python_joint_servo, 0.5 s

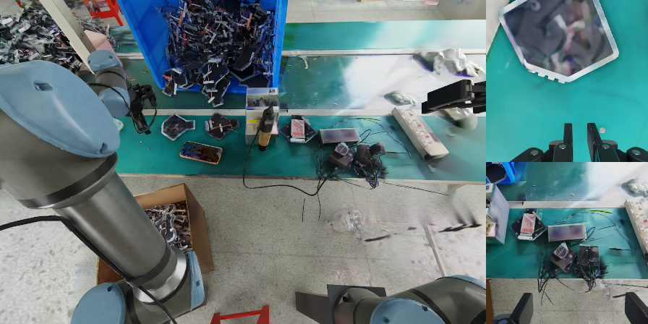R joints -72 -54 -111 -79 83 15, 374 -365 427, 47 0 -88, 1 -100 1, 88. L joints -65 -114 -101 -54 92 85, 594 436 70, 0 1 -100, -87 -49 0, 18. Camera 71 -4 738, 49 6 -87, 5 -100 -4
right.servo_j([-1.263, -0.947, -1.930, -1.381, 1.446, 0.254])
right.gripper.move(0.088)
left.servo_j([-1.138, -1.989, -1.765, -0.946, 1.600, 1.484])
left.gripper.move(0.018)

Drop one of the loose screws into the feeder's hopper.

left.servo_j([-0.992, -1.907, -1.869, -0.924, 1.600, 1.456])
